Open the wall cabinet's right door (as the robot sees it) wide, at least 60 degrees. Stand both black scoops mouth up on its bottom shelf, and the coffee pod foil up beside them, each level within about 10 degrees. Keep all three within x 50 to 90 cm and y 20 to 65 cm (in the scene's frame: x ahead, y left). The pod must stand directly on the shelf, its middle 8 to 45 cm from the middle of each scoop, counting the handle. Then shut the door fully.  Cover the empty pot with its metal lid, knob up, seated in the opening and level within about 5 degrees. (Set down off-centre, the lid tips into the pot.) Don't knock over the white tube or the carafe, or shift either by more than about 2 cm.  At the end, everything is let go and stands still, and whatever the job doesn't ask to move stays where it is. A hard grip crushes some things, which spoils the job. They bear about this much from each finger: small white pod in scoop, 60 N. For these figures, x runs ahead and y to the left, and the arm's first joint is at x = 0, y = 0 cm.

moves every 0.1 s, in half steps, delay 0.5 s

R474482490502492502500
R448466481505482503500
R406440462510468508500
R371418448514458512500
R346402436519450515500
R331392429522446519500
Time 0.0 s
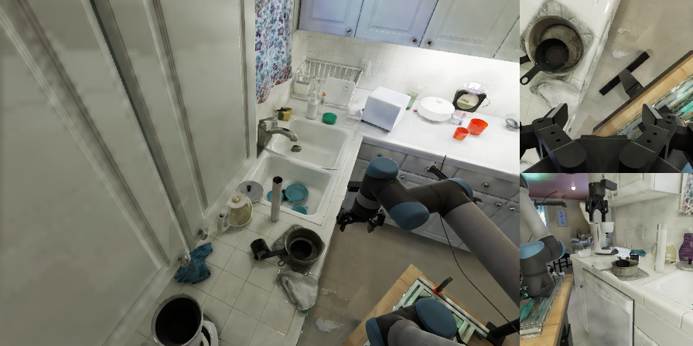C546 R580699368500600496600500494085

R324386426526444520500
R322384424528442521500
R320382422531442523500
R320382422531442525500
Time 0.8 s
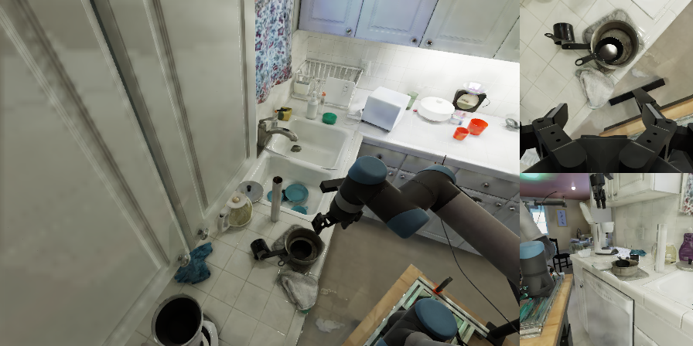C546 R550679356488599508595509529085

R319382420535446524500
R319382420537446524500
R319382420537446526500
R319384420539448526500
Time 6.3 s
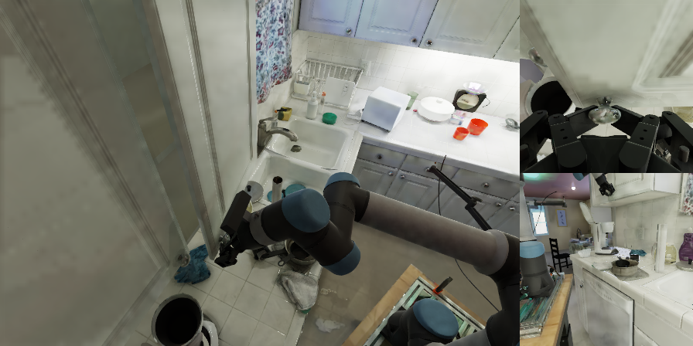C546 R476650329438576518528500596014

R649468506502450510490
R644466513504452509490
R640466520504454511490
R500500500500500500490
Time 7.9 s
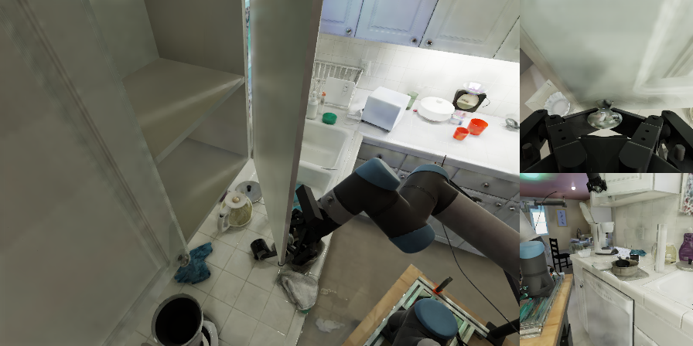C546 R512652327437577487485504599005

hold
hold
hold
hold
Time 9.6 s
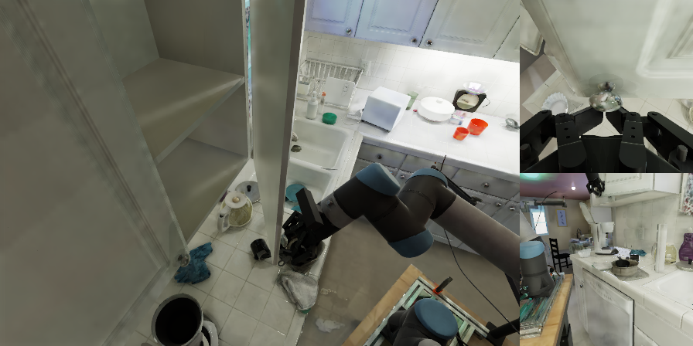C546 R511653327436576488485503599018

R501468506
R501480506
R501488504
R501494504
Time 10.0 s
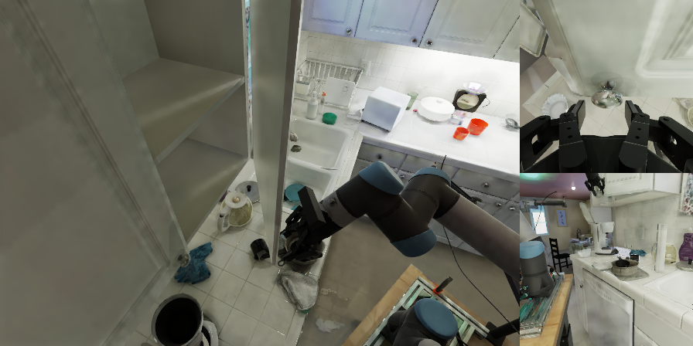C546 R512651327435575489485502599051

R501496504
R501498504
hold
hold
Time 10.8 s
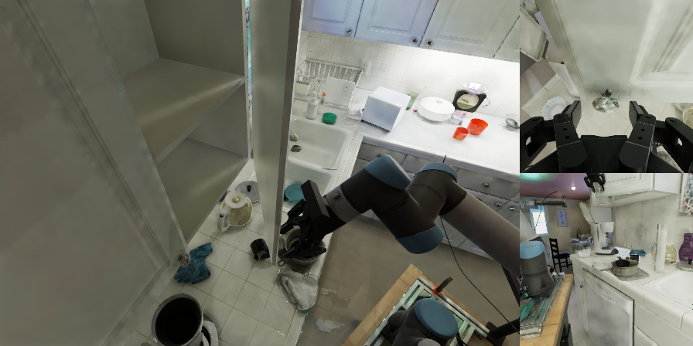C546 R512646327434574490486501599056

R498502500500500500460
R498502500500500500460
R500502500
R500502500500500500460
R500502500500500500469
R500502500500500500470
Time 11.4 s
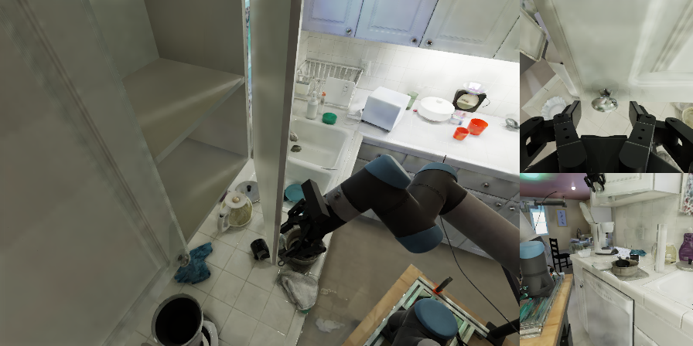C546 R512646328434574490486501599056

R500502500500500500470
R513502502500496500470
R525500504500492500490
R536500506500488500490
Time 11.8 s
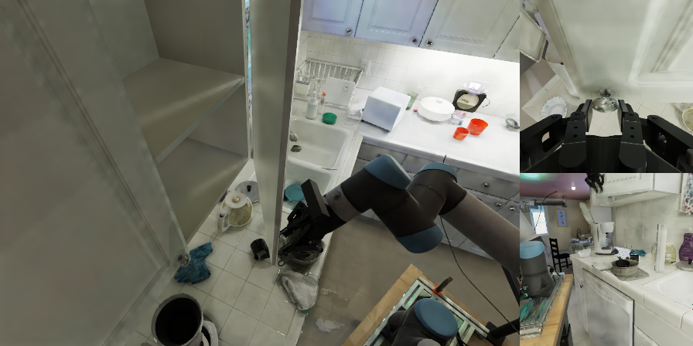C546 R512646328434574490486501599030

R540500507500486500490
R544500508500486500490
R546500510500484502490
R549500512500484502490
R545500510500486502490
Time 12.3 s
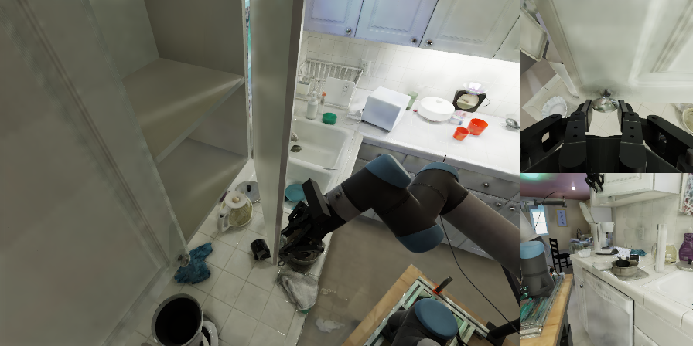C546 R513646328434574489484501599030

R545500510500486500490
R545500512500486500490
R545500512500484500490
R539500511500486500490
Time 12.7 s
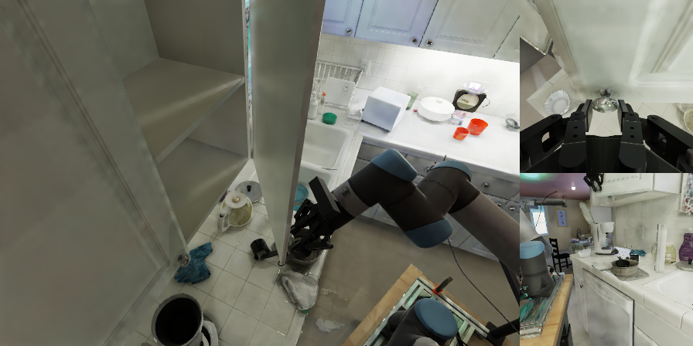C546 R518646329434574485479500598030

R539500511500486500490
R541500513500486500490
R543498515500486500490
R537498512500488500490
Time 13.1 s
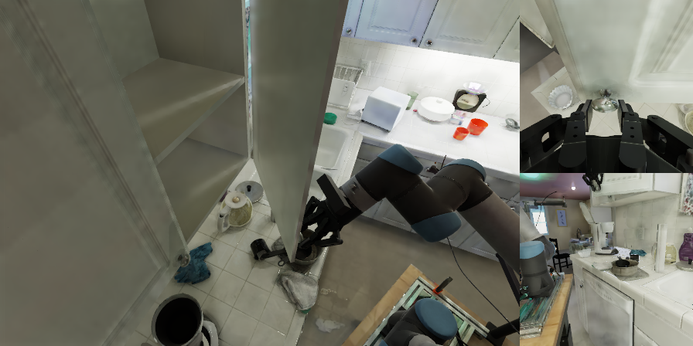C546 R523646330435574481473500596030

R537498514500488500490
R539498515500486500490
R542498517500486500490
R535498514500488500490
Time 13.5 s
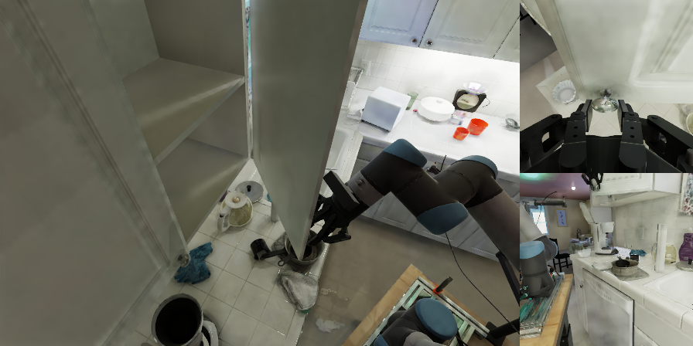C546 R527646332436573478468500595030

R535498514500486500490
R535498516500486500490
R540498517500484500490
R535498516500486500490
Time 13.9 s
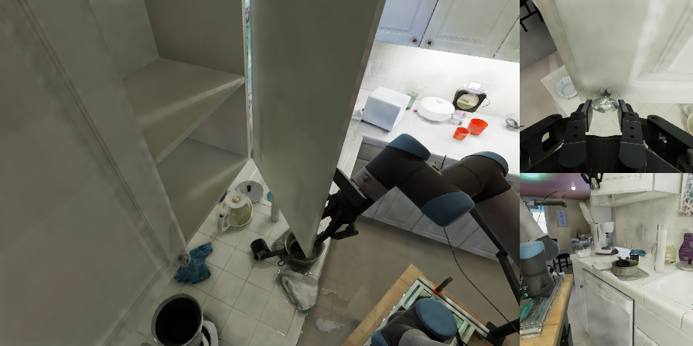C546 R531646334437573475463500593030

R536498518500486500490
R538498518500486500490
R538498520500484500490
R536498518500486500490
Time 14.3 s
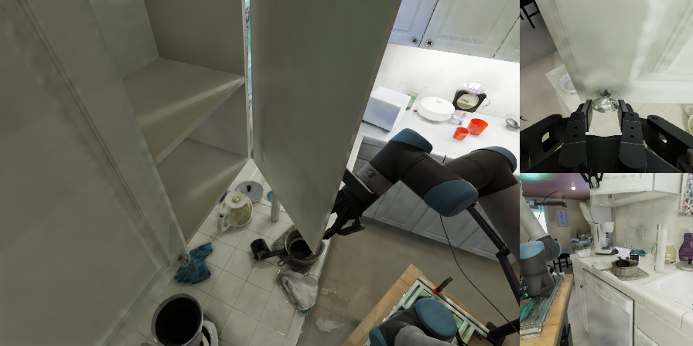C546 R536646336439574471457500591030

R538498520500484500490
R538498522500484500490
R541498523500484500490
R541498525500484500490
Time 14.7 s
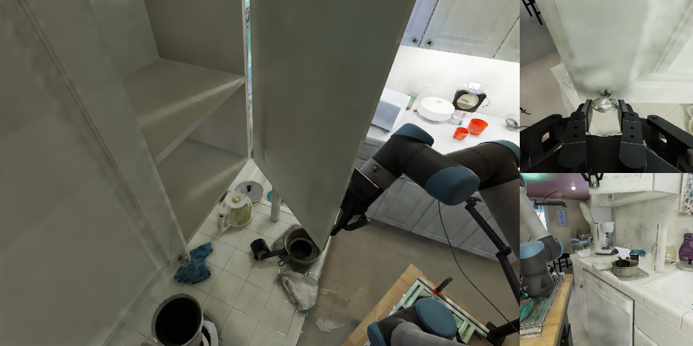C546 R541646339441573467452500587030

R534498520500486500490
R534498520500486500490
R534498522500486498490
R535498524500484498490
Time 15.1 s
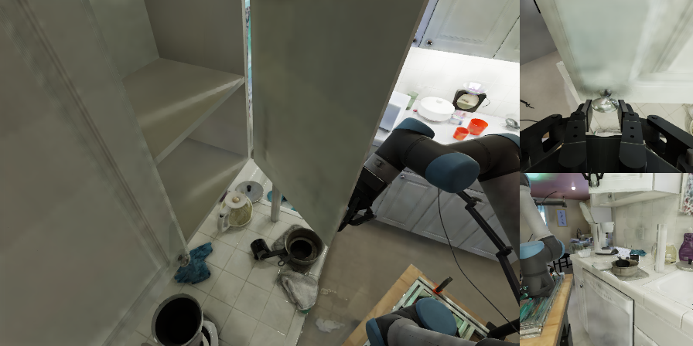C546 R545646341443573464446500584030

R537498528500484498490
R535498526500486500490
R535498526500486500490
R535498528500484500490
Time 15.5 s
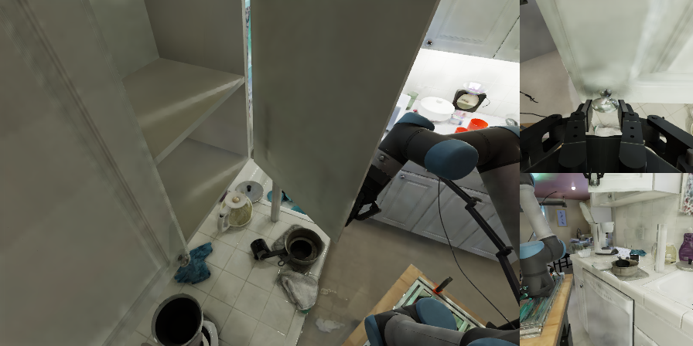C546 R549646345445573460441500581030

R536500530500484500490
R536500532502484500490
R531500527502486500490
R532500529500486500490
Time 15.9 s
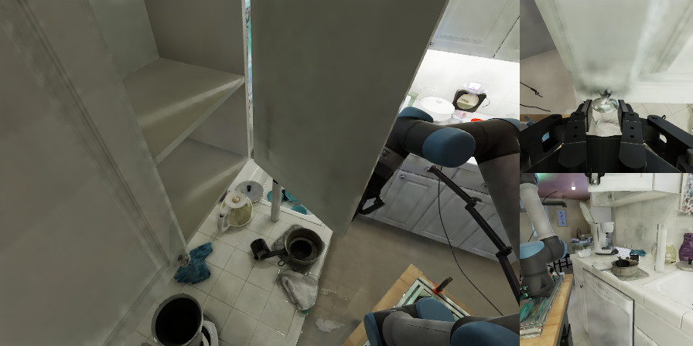C546 R553646348448574457436500577030

R532500531500486500490
R532500533500484500490
R535500534500484498490
R530500529500486498490
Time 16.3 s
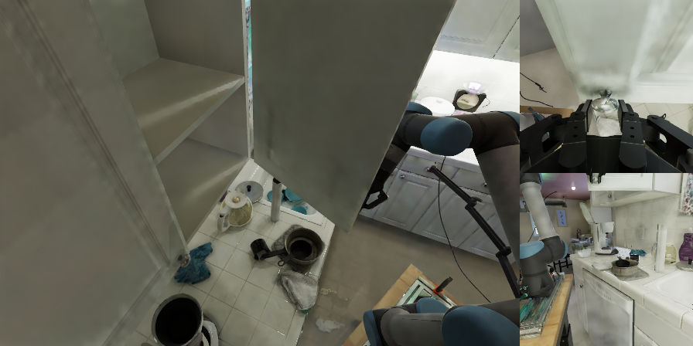C546 R557646352450574454432500573030

R530500531500486498490
R528500534500484498490
R531500535500484500490
R529500536500484500490
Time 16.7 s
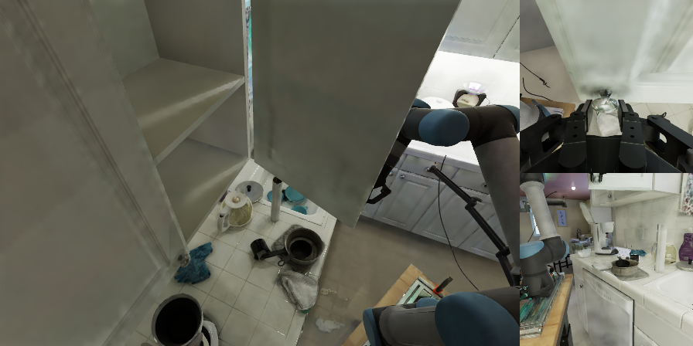C546 R560646355453574452428499570030

R526500532500486500490
R524500530500486500490
R523500528500486500490
R521500527500488500490
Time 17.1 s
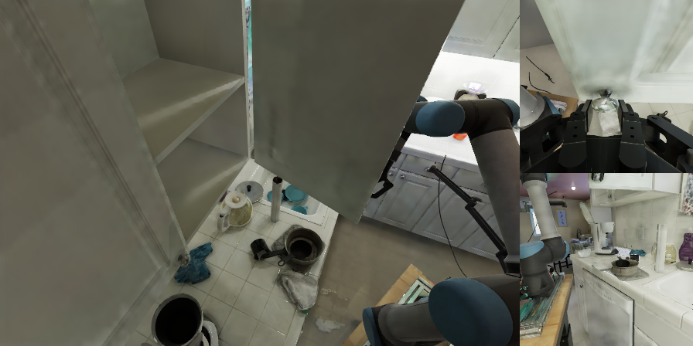C546 R564646359456574449424499565030

R521500527500488498490
R518500523500490498490
R516500522500490498490
R516500520500492498490
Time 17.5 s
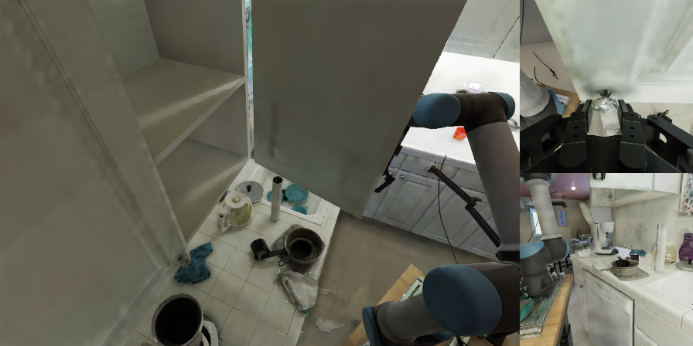C546 R567646364459574446420499560030

R515500518500492500490
R513500516500494500490
R513500514500494500490
R510500512
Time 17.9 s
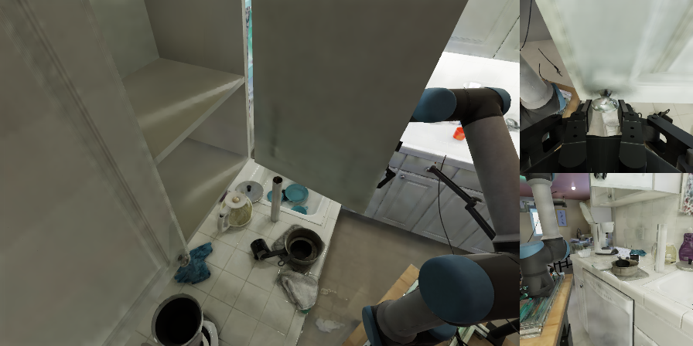C546 R569646367462574445417499556030

R510500510500494498490
R508500511
R508500511
R508500509
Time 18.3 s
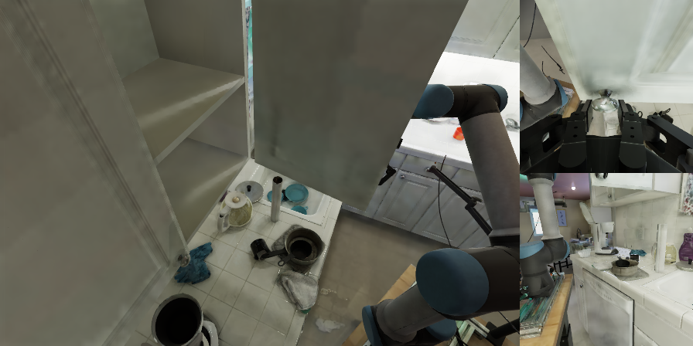C546 R570646369464574444416499554030

R506500509500496500490
R505500507
R505500507
R505500507500496500490
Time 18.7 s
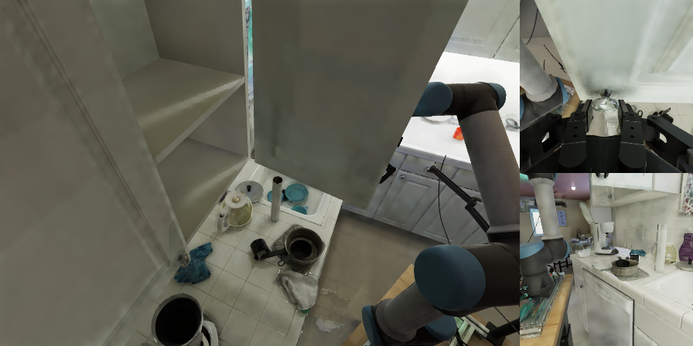C546 R571646370465574443415499552030

R505500507
R506500509
R506500509500496500490
R506500509
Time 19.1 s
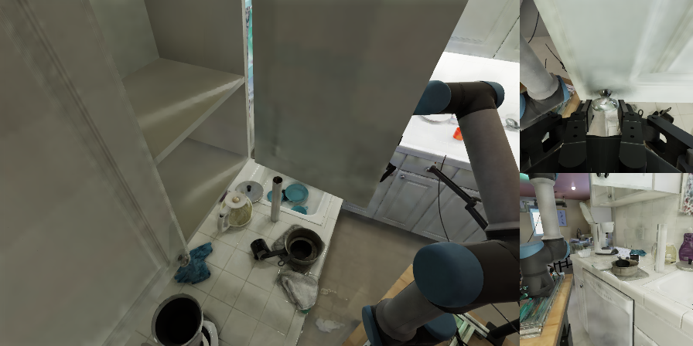C546 R571646371466574443414499551030

R506500509
R503500508
R503500506
R503500504
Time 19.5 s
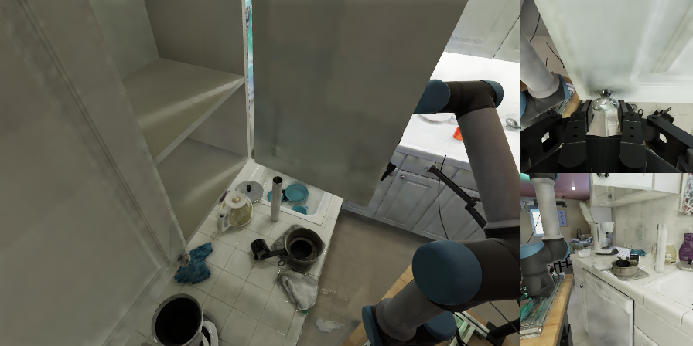C546 R572646372466575443413499550030

hold
hold
R502500502498498500516
R503500504498498500516
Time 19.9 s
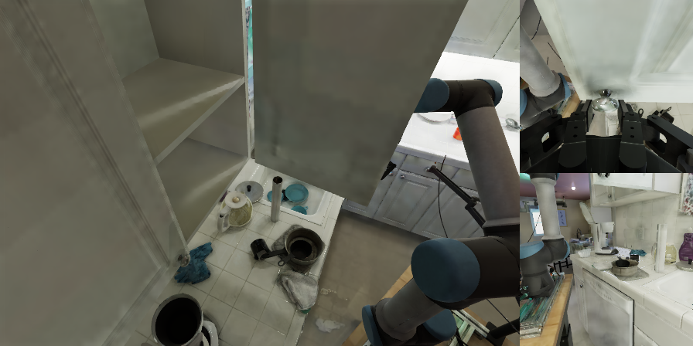C546 R572646373467575442413499549030

R517496529498498500516
R534494553500498500516
R537512571500502500516
R535534581502508500500
R499598561498518498500
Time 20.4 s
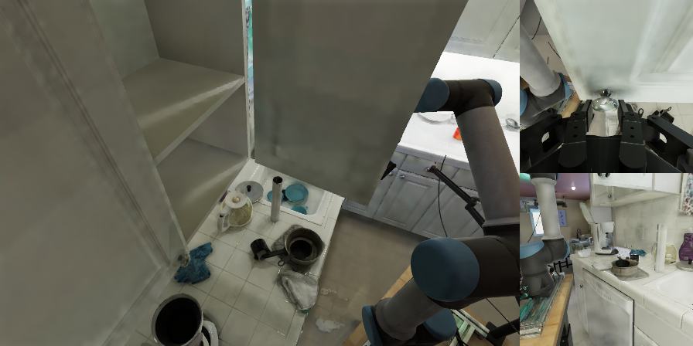C546 R572646373467574442413499549030

R464658537494524499500
R438694517492526499500
R423712501490526500500
R417718492490526502500
